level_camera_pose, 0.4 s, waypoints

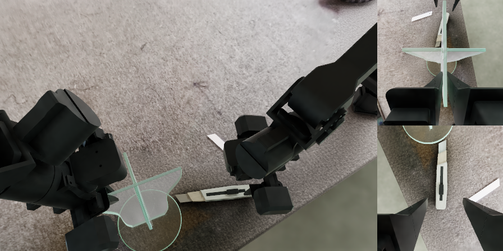R 112 593 244, -30 95 -3, -14 -1 99, 59. L -120 475 163, 39 91 16, 38 0 -93, 3. Camera 664, 0 85 52, 100 0 0
R528648311470595497486499599059 L470619291539591516538500407003

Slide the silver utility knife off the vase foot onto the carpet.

R531644313470595497487499599059 L470619291539591516538500407036
